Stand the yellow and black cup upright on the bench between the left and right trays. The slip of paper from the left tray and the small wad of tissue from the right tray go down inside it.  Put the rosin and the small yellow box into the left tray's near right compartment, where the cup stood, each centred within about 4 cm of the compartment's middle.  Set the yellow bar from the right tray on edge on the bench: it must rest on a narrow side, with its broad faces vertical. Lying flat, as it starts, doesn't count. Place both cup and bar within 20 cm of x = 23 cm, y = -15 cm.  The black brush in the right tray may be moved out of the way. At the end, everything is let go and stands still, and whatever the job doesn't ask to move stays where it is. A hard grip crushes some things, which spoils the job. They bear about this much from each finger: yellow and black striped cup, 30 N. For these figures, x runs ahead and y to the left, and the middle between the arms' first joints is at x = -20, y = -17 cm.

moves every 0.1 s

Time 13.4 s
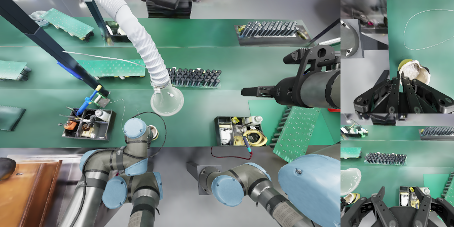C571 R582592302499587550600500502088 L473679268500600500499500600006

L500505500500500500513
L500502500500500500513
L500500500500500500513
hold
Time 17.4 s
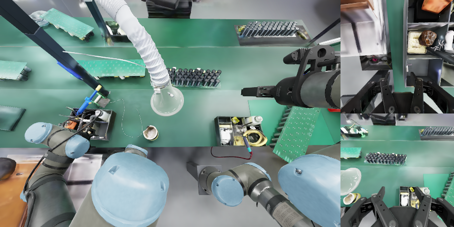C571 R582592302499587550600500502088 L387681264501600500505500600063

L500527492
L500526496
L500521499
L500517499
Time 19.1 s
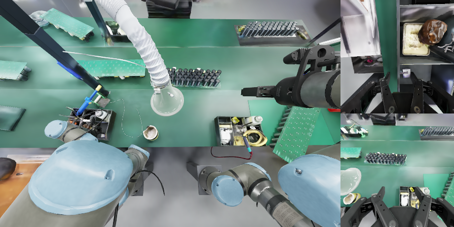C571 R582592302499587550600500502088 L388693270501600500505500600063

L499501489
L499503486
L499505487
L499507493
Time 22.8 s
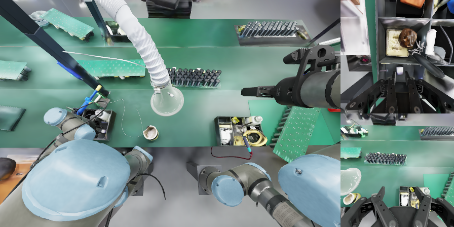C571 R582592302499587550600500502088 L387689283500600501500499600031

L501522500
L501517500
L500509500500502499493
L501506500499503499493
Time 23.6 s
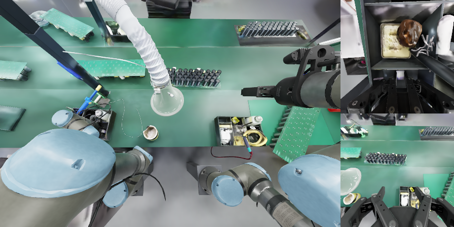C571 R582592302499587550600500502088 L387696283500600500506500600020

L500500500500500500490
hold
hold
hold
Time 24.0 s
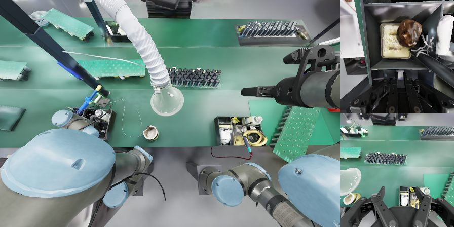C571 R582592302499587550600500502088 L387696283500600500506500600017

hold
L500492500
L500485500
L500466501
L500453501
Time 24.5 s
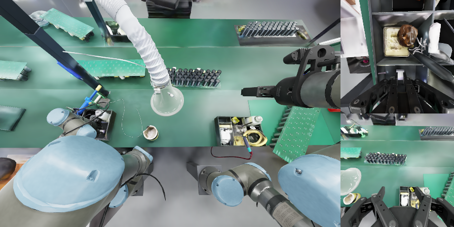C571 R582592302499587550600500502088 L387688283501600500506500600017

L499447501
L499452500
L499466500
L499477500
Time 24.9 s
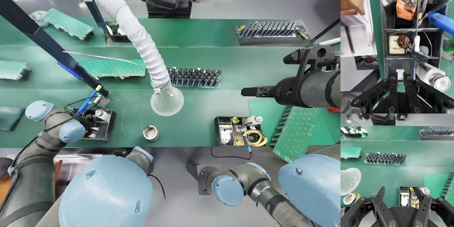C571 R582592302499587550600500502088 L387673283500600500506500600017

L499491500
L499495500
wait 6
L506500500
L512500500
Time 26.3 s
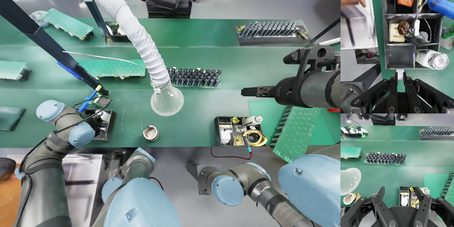C571 R582592302499587550600500502088 L404670282500600500505500600017

L571498496
L571498496500498500490
L572497495
L572497495500498500490
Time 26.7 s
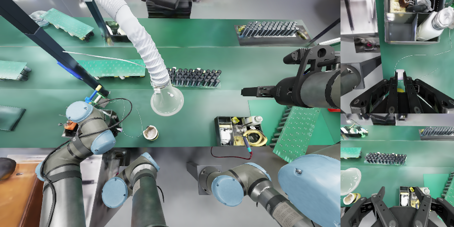C571 R582592302499587550600500502088 L430669280500600500503500600017

L571498495
L571498495
L567499495499499500490
L562498496
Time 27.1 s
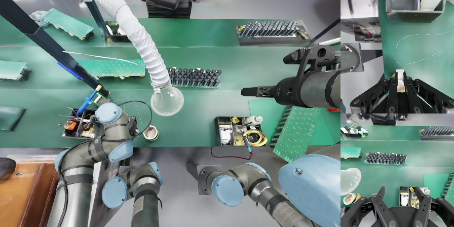C571 R582592302499587550600500502088 L455668278500600500501500600017

L550498497
L541498498500499500490
L527499498
L518500499
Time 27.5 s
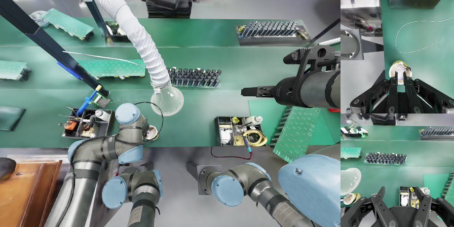C571 R582592302499587550600500502088 L469667277500600499500501600017

L507500500
L503500500
hold
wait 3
L503506501
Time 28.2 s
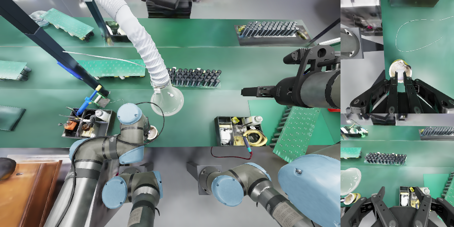C571 R582592302499587550600500502088 L470667277500600500500500600017

L506511501
L509522501
L508528500
L505533500
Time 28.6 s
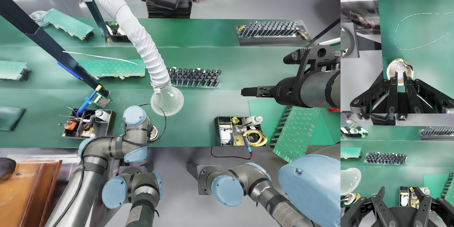C571 R582592302499587550600500502088 L473675278500600500500500600017

L502533499
L501526499
L501518499
L501508500500500500514
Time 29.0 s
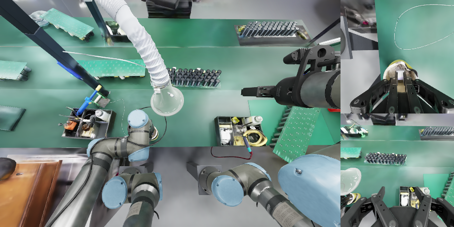C571 R582592302499587550600500502088 L473684278500600500500500600017

L500503499500500500513
L500500499500500500513
L500500499500500500505
hold
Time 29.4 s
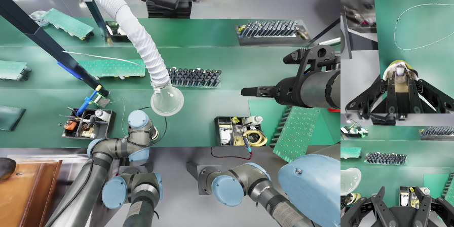C571 R582592302499587550600500502088 L473684278500600500500500600031

hold
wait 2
L500494500
L500488500
L500473501
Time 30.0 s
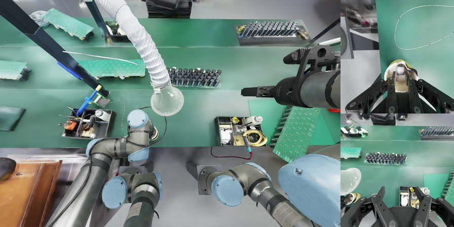C571 R582592302499587550600500502088 L473681277500600499500501600030

L500463501
L498458501
L496462500
L487469501500500500521
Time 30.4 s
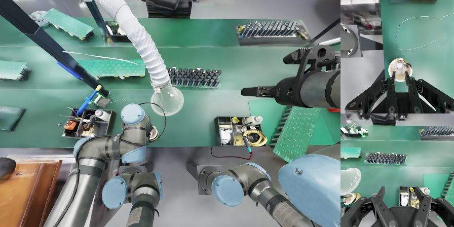C571 R582592302499587550600500502088 L472668277500600499500501600030

L479474502500500500521
L469485503500500500521
L465492503501500500508
L453498504
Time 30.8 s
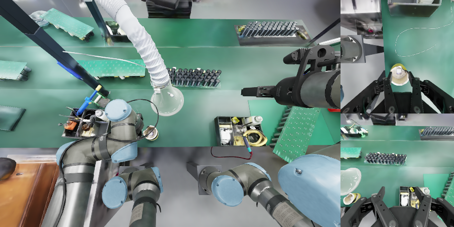C571 R582592302499587550600500502088 L461662279500600500500500600051

L444499504
L433500504
L429500504
L426500504
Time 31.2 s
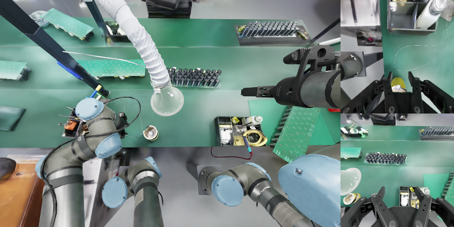C571 R582592302499587550600500502088 L437662280500600500500500600051

L426499505
L426499505
L427499505
L427499505
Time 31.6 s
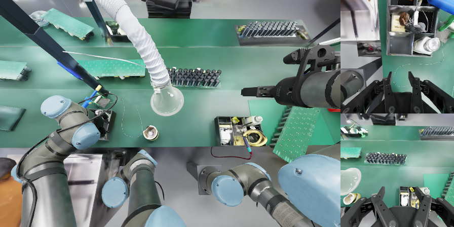C571 R582592302499587550600500502088 L410662282500600500500500600051

L426499505
L426500505
L426501505
L431504504502499500500
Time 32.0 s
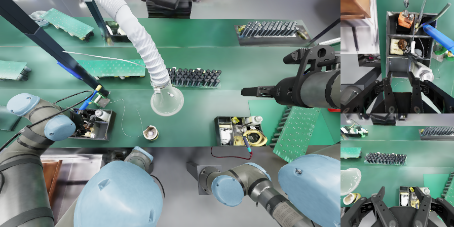C571 R582592302499587550600500502088 L383663284500600500499500600051

L435505504505498500500
L447506503506498500500
L456505503506498500500
L472504502504499500500
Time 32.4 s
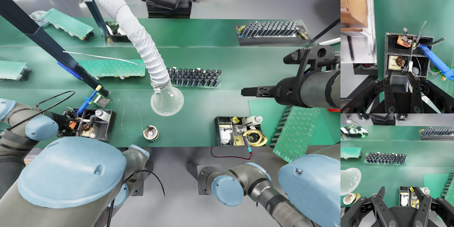C571 R582592302499587550600500502088 L364665285500600507497493600051

L481502501
L492500501
L496499500
L499499500
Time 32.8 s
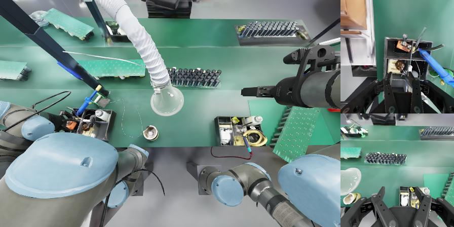C571 R582592302499587550600500502088 L361665286500600508497492600051

hold
L499506501
L499513502
L500526503
L501533503
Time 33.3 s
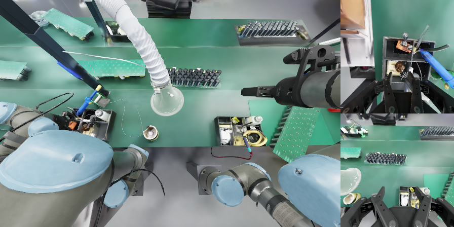C571 R582592302499587550600500502088 L360671286500600509497491600051

L502534503
L501529503
L501525503
L501525503
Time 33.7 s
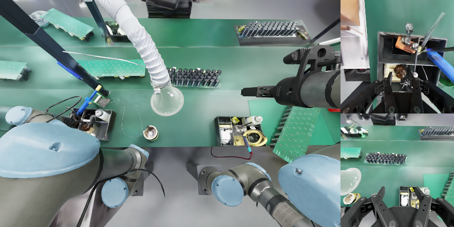C571 R582592302499587550600500502088 L360682287500600509497491600051

L501521502
L501517502
L500509501500500499478
L501504500500500499478
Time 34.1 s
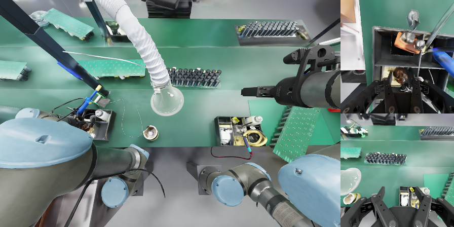C571 R582592302499587550600500502088 L361687288501600509497491600047

L500500500500500500479
L500500500500500500486
L500500500500500500487
L500500500500500500487
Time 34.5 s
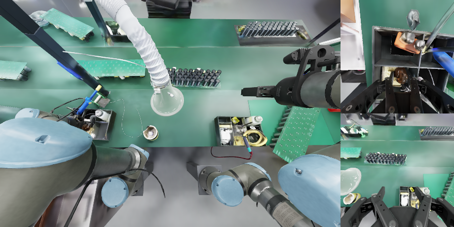C571 R582592302499587550600500502088 L361687288501600509497491600042

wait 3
L501495499
L501490498
L501483495
L500479492
L500470493
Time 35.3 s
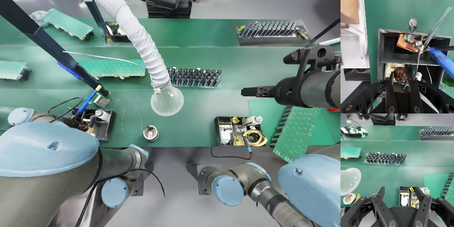C571 R582592302499587550600500502088 L361681286501600508497492600042

L500463497
L499461500
L500464500
L505470500
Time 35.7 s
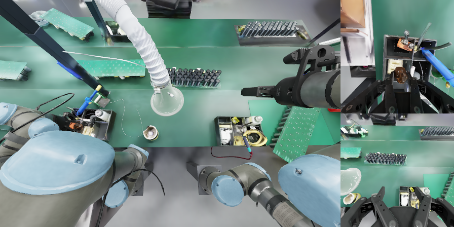C571 R582592302499587550600500502088 L362668285501600509497492600042

L510474499
L518484500498502500490
L523491500497503501490
L534497500496504501490
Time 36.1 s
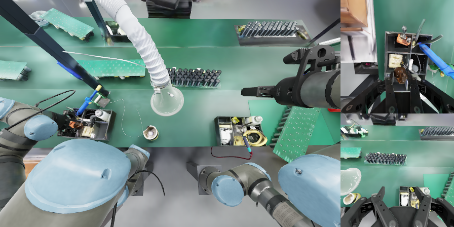C571 R582592302499587550600500502088 L368663285500600506499494600041

L542499499496504501490
L541500499496504500490
L535500500497503500490
L526505500498502500490
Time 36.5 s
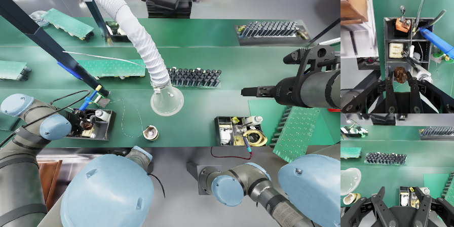C571 R582592302499587550600500502088 L382663285500600501504499600041

L522510500498502500490
L512518500
L506521500
L501520500
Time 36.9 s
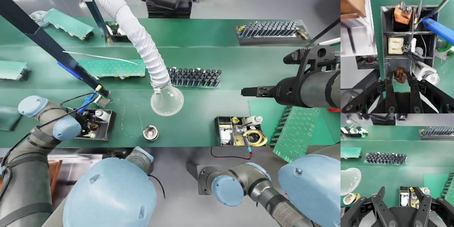C571 R582592302499587550600500502088 L387669285500600500505500600041

L501515500
L500508500
L500503500
hold
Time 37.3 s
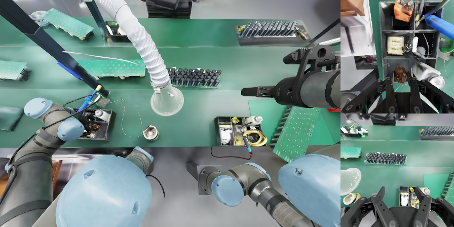C571 R582592302499587550600500502088 L387672285500600500505500600041

hold
L500506500
L500512500
L501524500
L501531500
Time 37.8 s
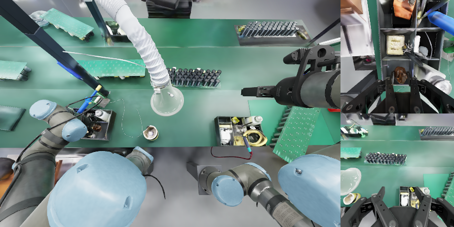C571 R582592302499587550600500502088 L387678285500600500505500600041

L501534499
L500532499
L500524500
L500518500
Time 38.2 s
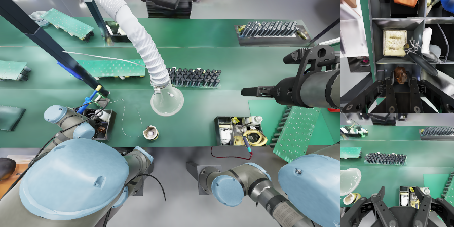C571 R582592302499587550600500502088 L387688285500600500505500600041

L500511500
L500510500
L500506500500500500514
L500502500500500500509
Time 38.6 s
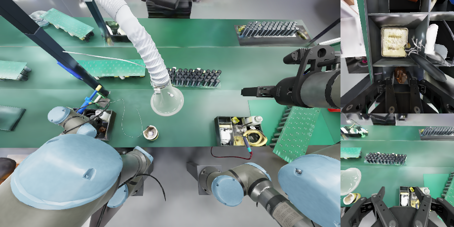C571 R582592302499587550600500502088 L387691285500600500505500600044

L500500500500500500509
hold
hold
hold
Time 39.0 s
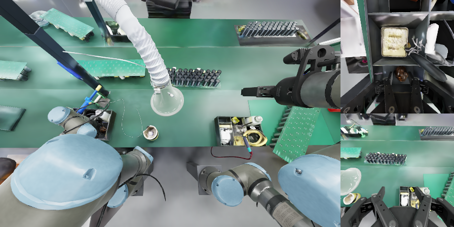C571 R582592302499587550600500502088 L387691285500600500505500600049

hold
L500494500
L500487500
L500471500
L500459500
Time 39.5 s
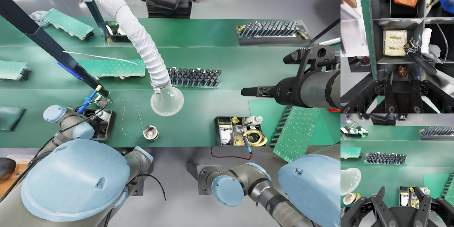C571 R582592302499587550600500502088 L387685284501600500505500600049

L499453500
L500456500
L504462499500500500486
L508467497500500500486
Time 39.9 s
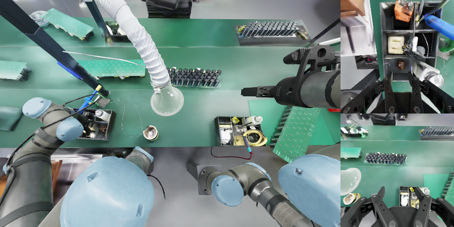C571 R582592302499587550600500502088 L388669284500600500505500600043

R505503498499500500469 L517477493500500500487
R510505497498500500469 L524483491
R524513492496500500471 L534492487500499500500
R534518489494500500488 L539497486
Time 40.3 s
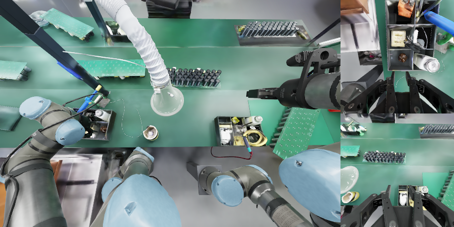C571 R588595300499588547600500502057 L397664281500600500505500600036

R545524486493500500500 L551501480500498500500
R548526485492500500500 L560500477500498500500
R550527484492500500500 L567500474500497500500
R550527484492500500500 L568500475
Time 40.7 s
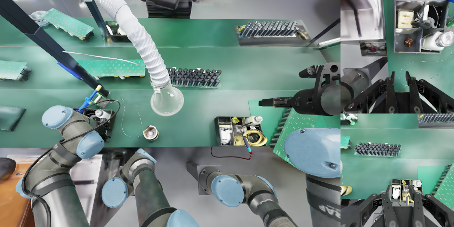C571 R605604295499592539600500502057 L419664272500600500502500600036

R550527484492500500500 L570501477500498500500
R551527483491501500500 L571500480
R551527483491501500500 L572501487
R551526484492500500500 L573500492
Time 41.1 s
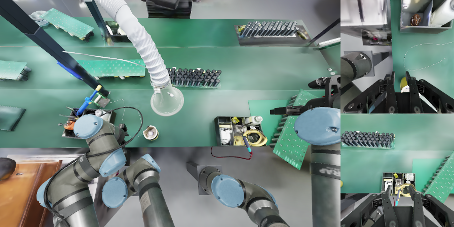C571 R624614288499596528600500501057 L445664266500600500500500600036

R550526484492500500500 L574501497
R550525484492500500500 L574500499
R550525484492500499500 L573500501
R551526484492500499500 L573500500
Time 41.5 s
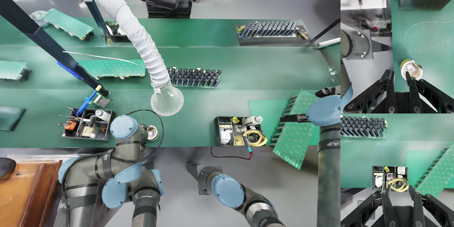C571 R642624282500598518600500501057 L472664265500600500500500600036

R551525484492500499500 L574500500
R552525484492500500500 L574500500
R551525484492500500500 L574500501
R550525485492501500500 L573501500
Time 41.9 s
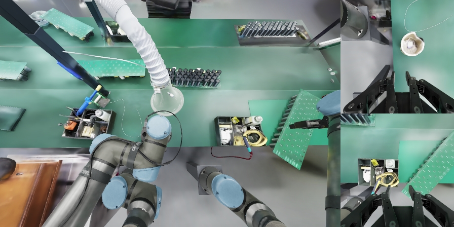C571 R661633276500600507600500501057 L499664265500600500500500600036

R542521487493501500500 L573501500
R535518489494500500500 L573500500
R523512492496500500500 L573500501
R516508495 L574500500
